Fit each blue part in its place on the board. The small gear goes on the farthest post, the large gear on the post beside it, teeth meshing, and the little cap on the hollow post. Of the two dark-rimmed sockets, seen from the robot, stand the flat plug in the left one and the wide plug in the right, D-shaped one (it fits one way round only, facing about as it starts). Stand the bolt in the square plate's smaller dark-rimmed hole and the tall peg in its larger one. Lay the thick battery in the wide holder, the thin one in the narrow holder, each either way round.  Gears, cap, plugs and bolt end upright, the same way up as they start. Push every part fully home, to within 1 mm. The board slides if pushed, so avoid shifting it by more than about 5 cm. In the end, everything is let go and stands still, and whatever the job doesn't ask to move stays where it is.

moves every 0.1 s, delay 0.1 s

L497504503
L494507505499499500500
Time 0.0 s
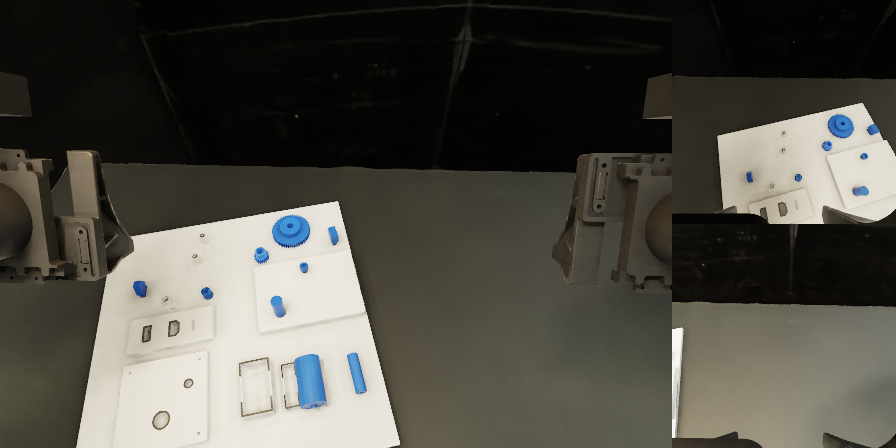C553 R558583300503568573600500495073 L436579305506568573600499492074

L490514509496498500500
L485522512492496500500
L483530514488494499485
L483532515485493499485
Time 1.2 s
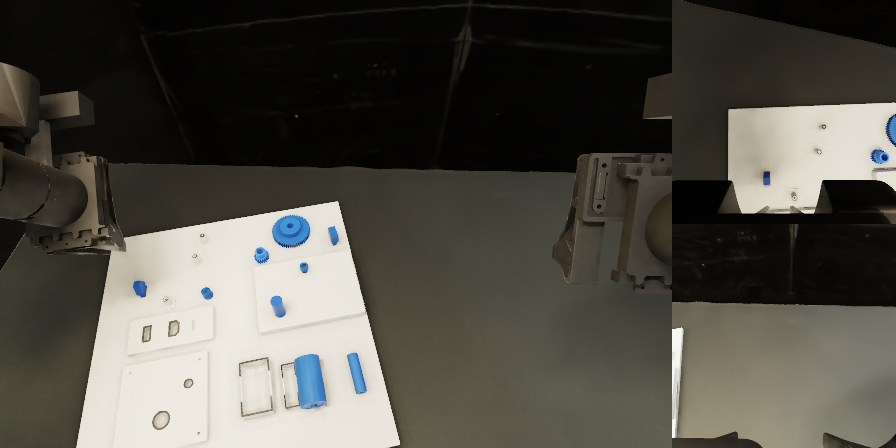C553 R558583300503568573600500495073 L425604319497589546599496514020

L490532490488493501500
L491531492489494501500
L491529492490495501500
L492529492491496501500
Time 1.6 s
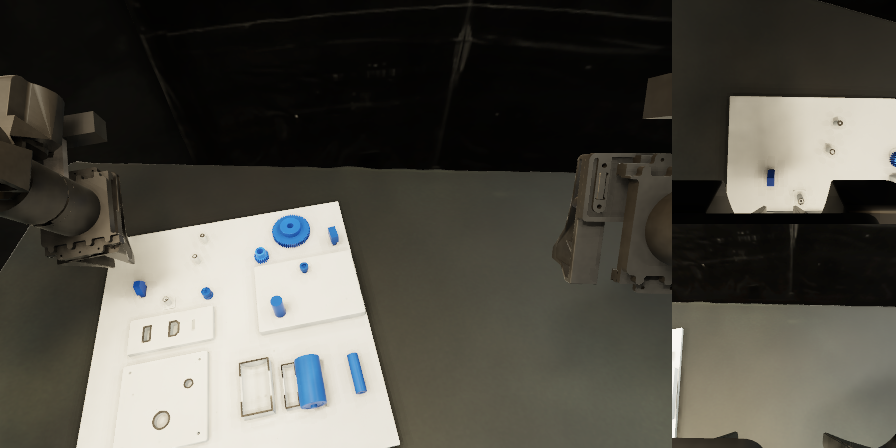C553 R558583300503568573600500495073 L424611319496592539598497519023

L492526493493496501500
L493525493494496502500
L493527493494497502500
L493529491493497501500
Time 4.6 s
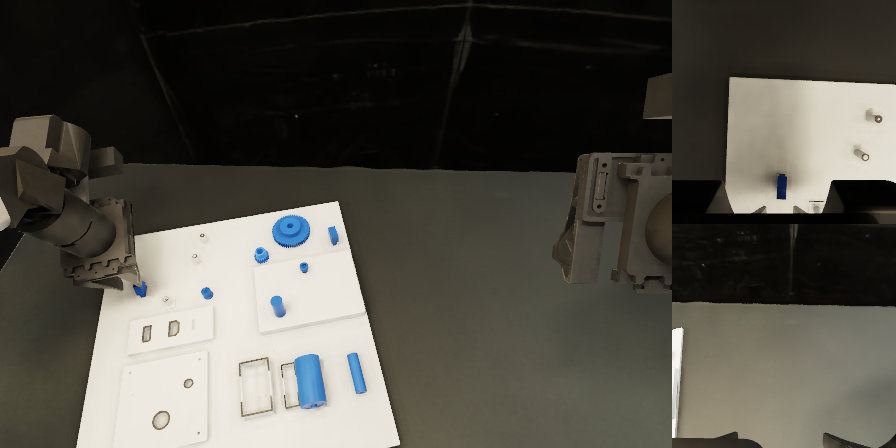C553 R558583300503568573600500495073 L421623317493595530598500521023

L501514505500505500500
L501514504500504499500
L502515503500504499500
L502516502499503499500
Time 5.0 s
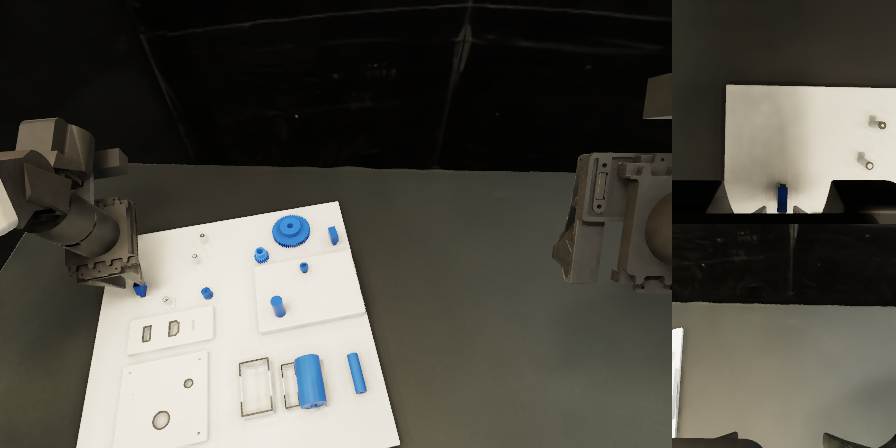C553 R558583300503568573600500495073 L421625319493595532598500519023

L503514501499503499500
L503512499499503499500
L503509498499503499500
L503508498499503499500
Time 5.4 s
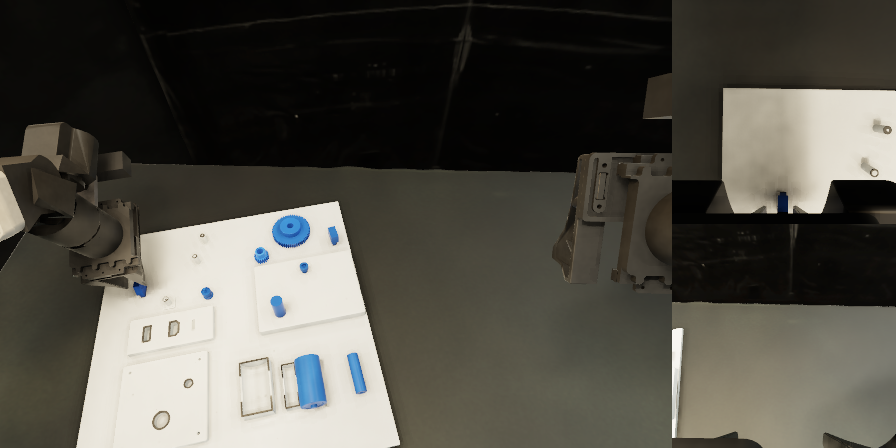C553 R558583300503568573600500495073 L420627320493594532598501519023

L503507498499502498500
L503507498499502498500
L503507498
L502505499
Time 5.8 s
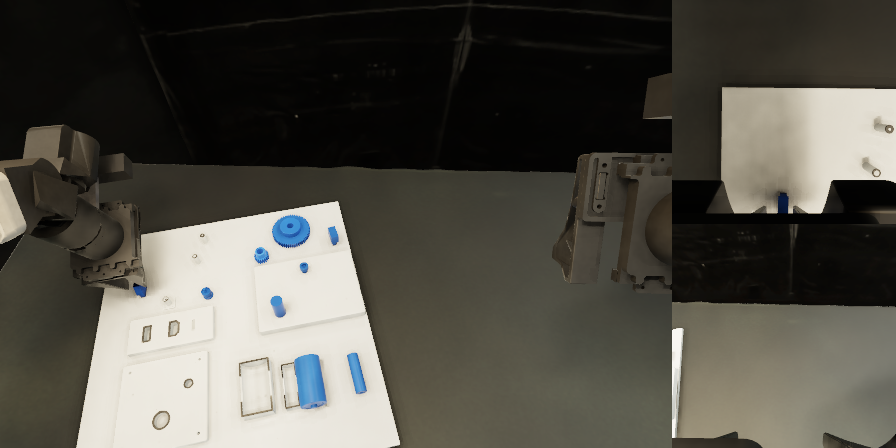C553 R558583300503568573600500495073 L420628320493595532598501518023

L502503499
L502501500
hold
hold
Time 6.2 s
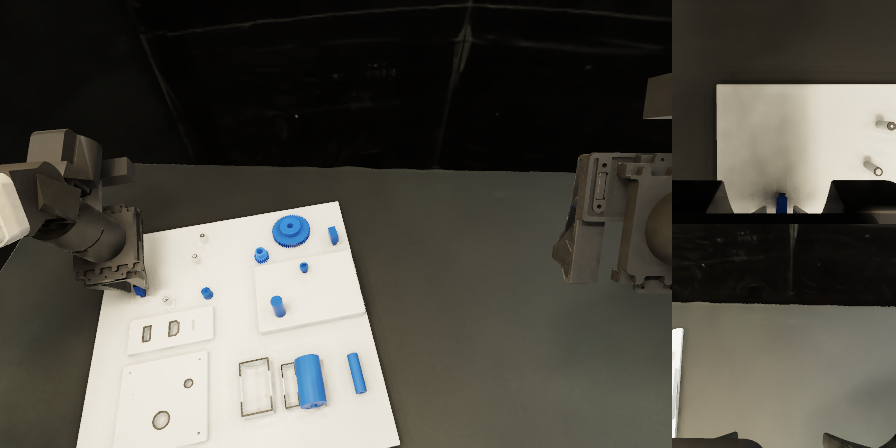C553 R558583300503568573600500495073 L421629319495595531599500517023

hold
hold
L500500500500500501478
L500500500500500501478
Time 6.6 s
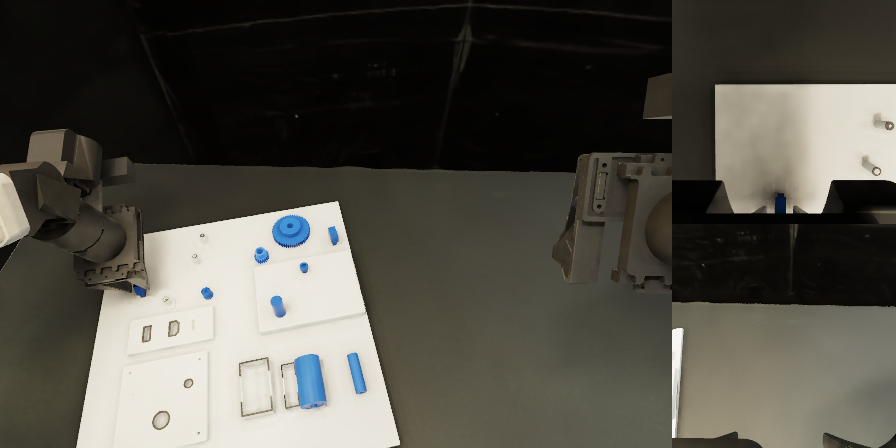C553 R558583300503568573600500495073 L421629319495595531599500517016

L500500500500500501492
L500500500500500501494
L500500500500500500494
L500500500500500500494
L500490501
L499480501502500501494
L502472496501500503494
L505464490500500505494
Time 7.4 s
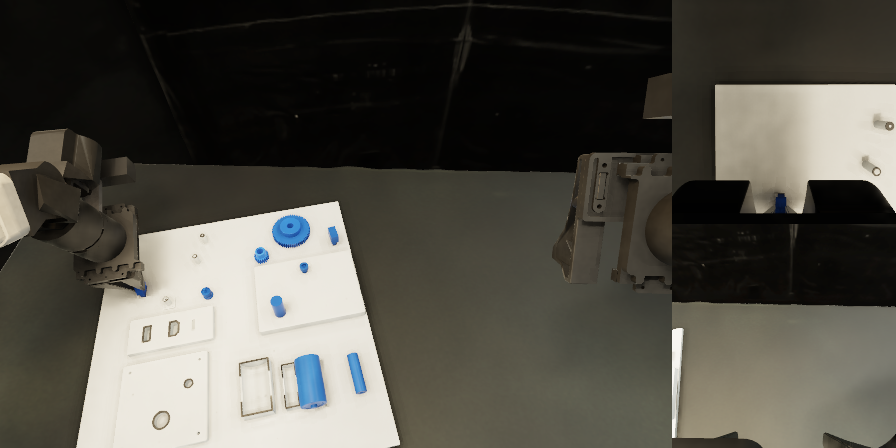C553 R558583300503568573600500495073 L421629319495595531599500517007

L510464479497499509494
L514465471495499513494
L512472475496498511494
L509482472494497511494
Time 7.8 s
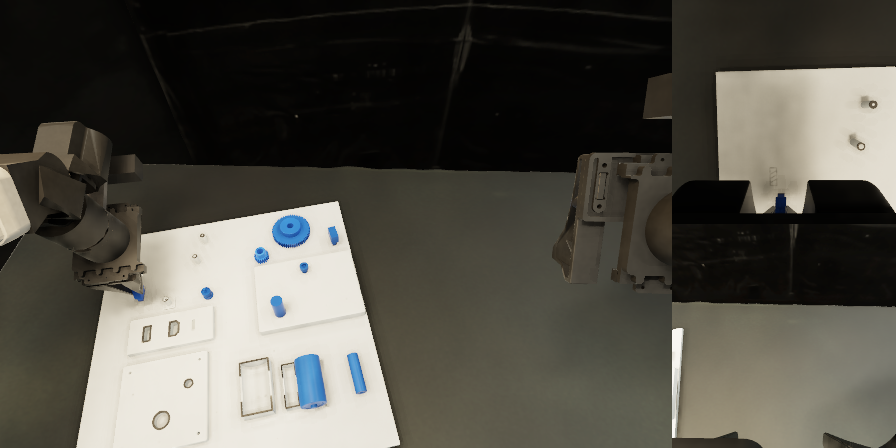C553 R558583300503568573600500495073 L425623315490595528599506515007

L504490469493495511494
L503493467493495511494
L504495471494496510494
L503494479496497508494
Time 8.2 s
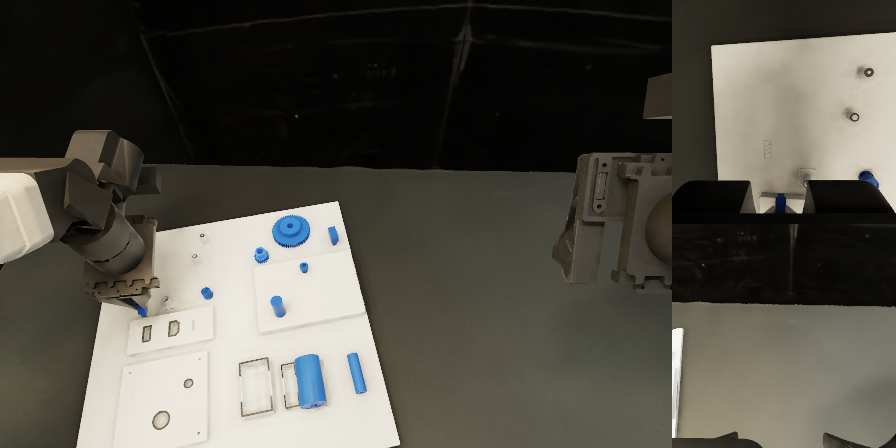C553 R558583300503568573600500495073 L428624309481596522598516515007

L500494484498497507494
L499494487498497506494
L499494488499497505494
L500495490499498504494
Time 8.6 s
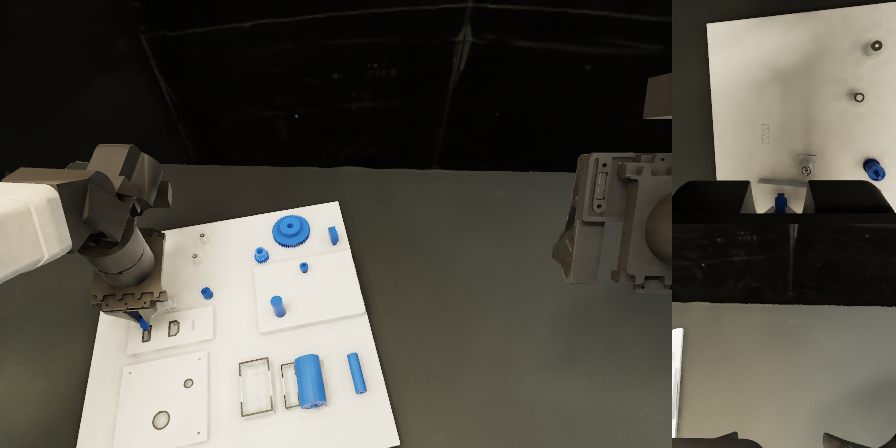C553 R558583300503568573600500495073 L429626305477595518597521515007

L499497491498498503494
L499497492498498503494
L499497494498498503494
L499497494498499503494
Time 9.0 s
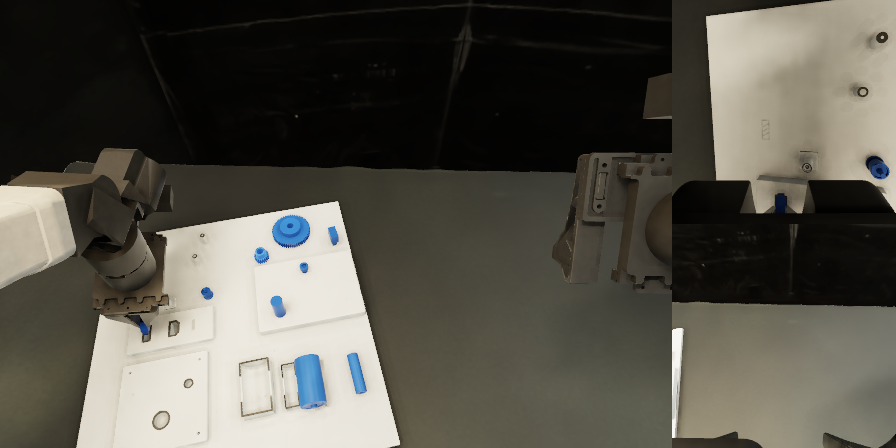C553 R558583300503568573600500495073 L429626304475595517596522516007

L499497494498499503494
L500497494498499502494
L500497494498499502494
L500497494498499502494
L500497494498499502494
L500497495
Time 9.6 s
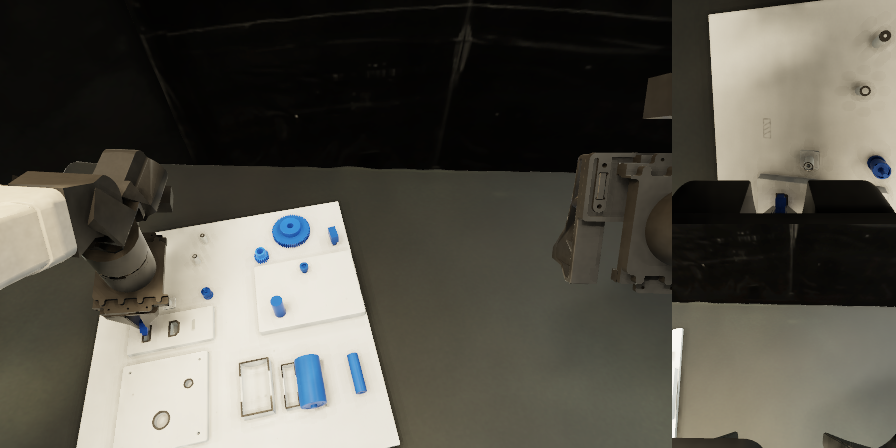C553 R558583300503568573600500495073 L429626304474595516596523516007

L499498497
L499498499
L500498501
L500498502
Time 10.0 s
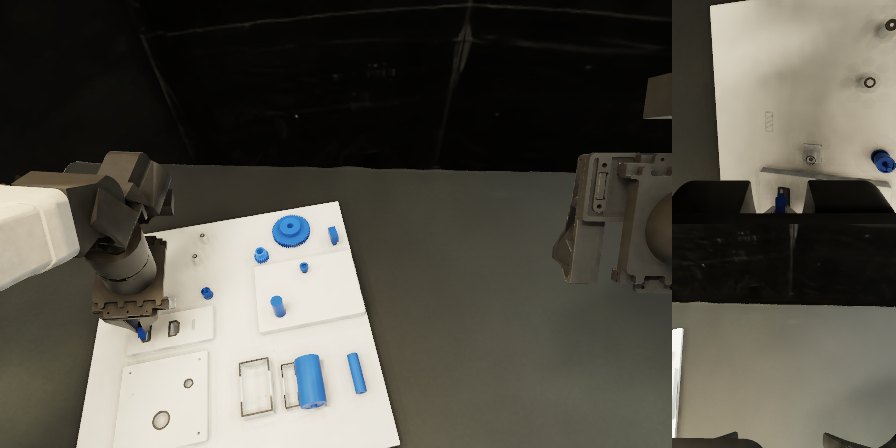C553 R558583300503568573600500495073 L428626302473595515596525516007

L500498502
L500498502
L500498502
L500498502
L500498502
L500498502
L501500502
L501501502501499500494
L501502501500499500494
L501503501
L501504501
L500504501499499500494
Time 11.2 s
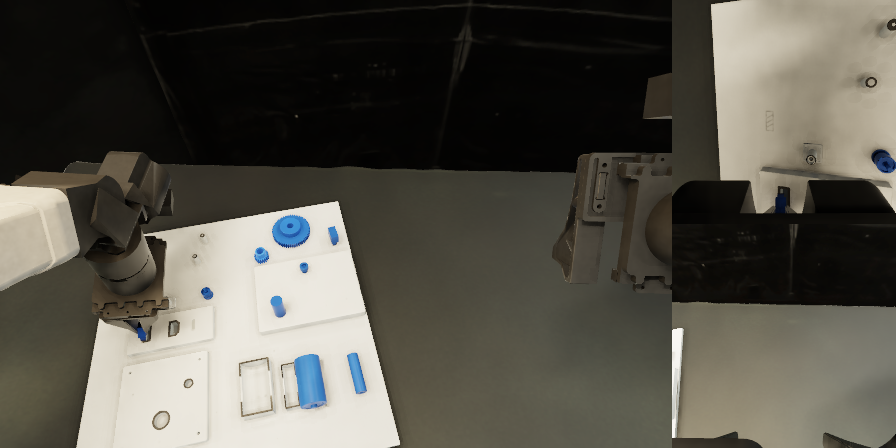C553 R558583300503568573600500495073 L428626302473595514595525517007

L501504501
L501504501
L500504501
L500504501
L500504501
L500503501
hold
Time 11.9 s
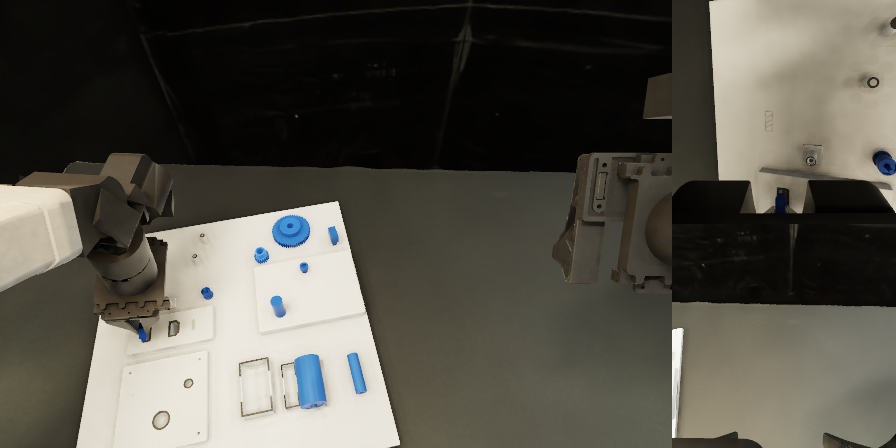C553 R558583300503568573600500495073 L428627302473595514595525517007

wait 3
L503499501501501500494
L506498503502502500494
L507498503
L506498503
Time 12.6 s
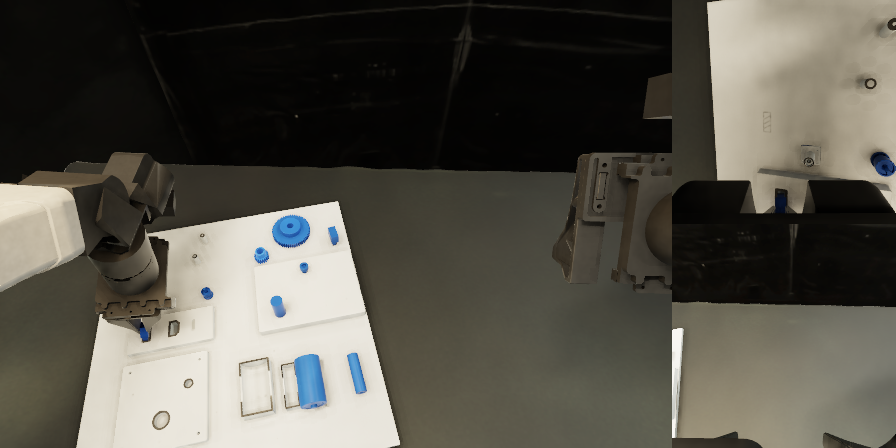C553 R558583300503568573600500495073 L429627302473595514595525517007

L505498503
L505498504503501498494
L504498505503501498494
L503499506504500498494
L502499507504500498494
L502499508504500498494
L501500507504500498494
L501501506503500498494
L502502506503500498494
L502503506
L502504506502500498494
L502505506
L502505505
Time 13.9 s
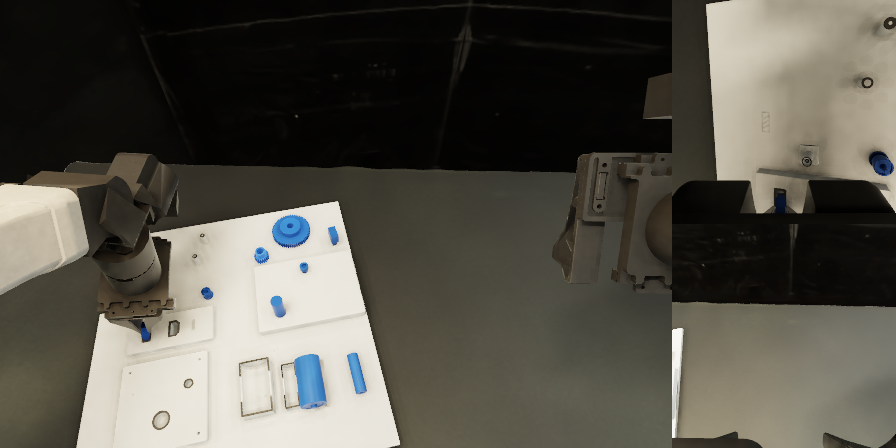C553 R558583300503568573600500495073 L429627302472595514595526517007

L503504506
L503504506
L503504506
L503504506
L503503506
L503503505
L503503505
L502503505
L502502503
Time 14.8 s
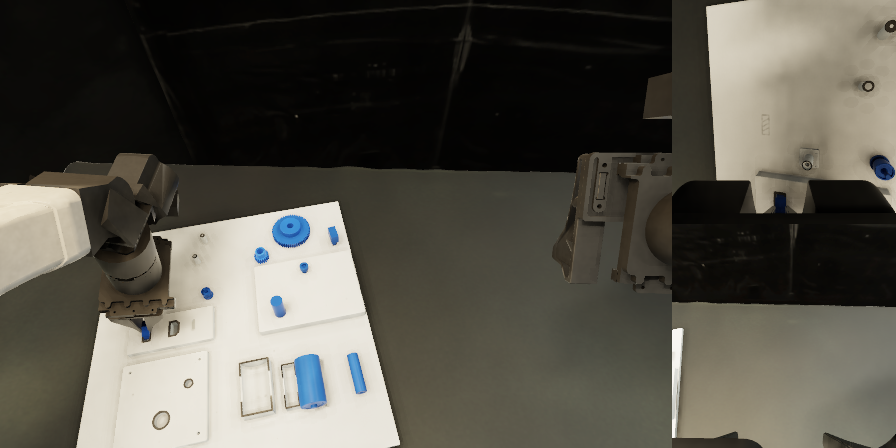C553 R558583300503568573600500495073 L429627303471595514595526517007

L502502503
L502502503
L503502503
L503501503
L503501503
L502501503
L503501503
L502501503
L503501503
L501500502506501492494
L500500501511501486494
